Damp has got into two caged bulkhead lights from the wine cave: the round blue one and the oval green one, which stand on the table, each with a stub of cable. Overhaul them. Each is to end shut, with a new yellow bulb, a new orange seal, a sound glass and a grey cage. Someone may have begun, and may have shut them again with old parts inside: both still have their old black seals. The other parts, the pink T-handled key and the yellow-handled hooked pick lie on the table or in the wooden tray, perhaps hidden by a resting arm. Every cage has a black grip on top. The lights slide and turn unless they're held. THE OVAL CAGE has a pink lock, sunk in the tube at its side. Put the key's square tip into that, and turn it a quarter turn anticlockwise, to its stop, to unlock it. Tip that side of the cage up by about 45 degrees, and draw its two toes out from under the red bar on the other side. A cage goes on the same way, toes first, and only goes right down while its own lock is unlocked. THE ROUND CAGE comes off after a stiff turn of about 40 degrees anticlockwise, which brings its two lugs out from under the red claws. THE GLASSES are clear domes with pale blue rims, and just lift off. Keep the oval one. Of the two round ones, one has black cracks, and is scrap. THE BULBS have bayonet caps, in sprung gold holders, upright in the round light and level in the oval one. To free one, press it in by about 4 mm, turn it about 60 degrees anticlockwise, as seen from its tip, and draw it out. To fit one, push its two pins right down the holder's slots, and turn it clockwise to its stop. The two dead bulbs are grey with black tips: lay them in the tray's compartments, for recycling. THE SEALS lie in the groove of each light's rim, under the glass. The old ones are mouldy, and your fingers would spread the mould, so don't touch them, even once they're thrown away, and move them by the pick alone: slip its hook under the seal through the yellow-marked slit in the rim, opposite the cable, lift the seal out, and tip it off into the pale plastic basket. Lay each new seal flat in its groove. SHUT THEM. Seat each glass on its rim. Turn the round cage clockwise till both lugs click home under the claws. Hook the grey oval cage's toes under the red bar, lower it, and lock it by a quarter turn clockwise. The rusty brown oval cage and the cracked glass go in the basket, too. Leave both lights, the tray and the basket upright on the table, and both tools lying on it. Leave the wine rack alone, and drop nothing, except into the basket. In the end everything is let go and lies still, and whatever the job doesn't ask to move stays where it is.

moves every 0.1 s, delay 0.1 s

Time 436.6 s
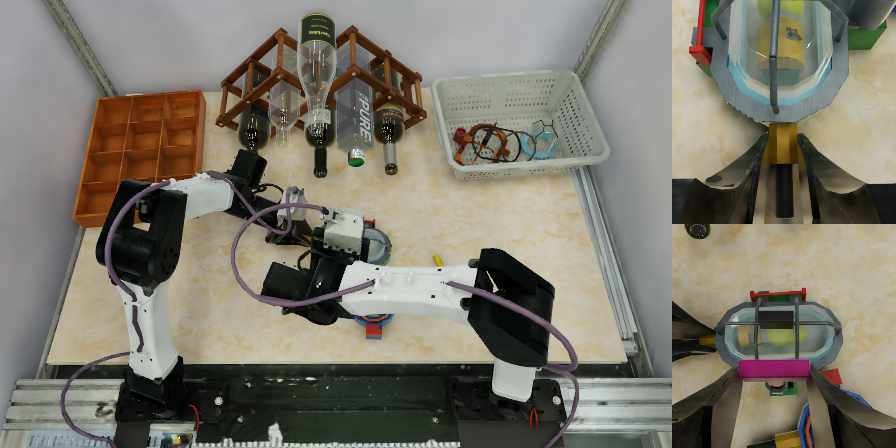C561 R500708352522538590597502475046 L482737369587545483480501402020

L499503500
L499502500
L499502500
L499502500
L499502500
L499502500
L499502500
R510490500496495499490 L499501500500500501525
R521480499492491498490 L499499500500500500525
R519480500492491499490 L500499499500500500523
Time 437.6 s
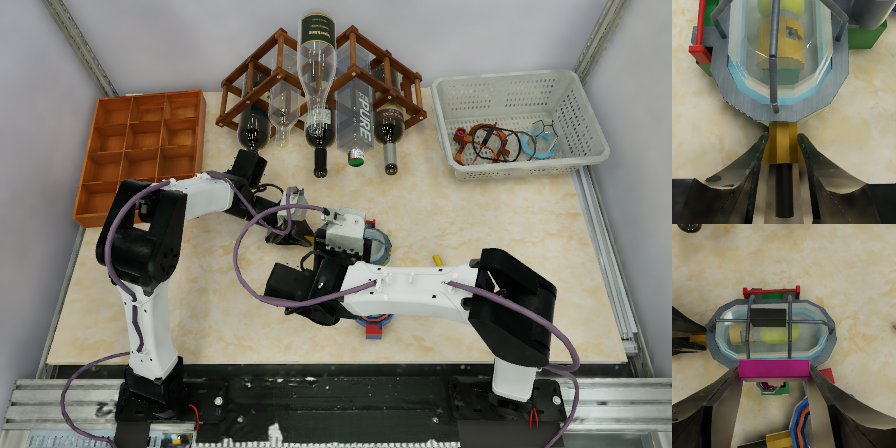C561 R503709351522540589597498477046 L482738369587547484480502402031

R521478501490491501490 L503495497498501497500
R523488500487491499490 L504495496498501497500
R526500498484491495490 L504495496498501497500
R531500497482490495490 L502484496498501497500
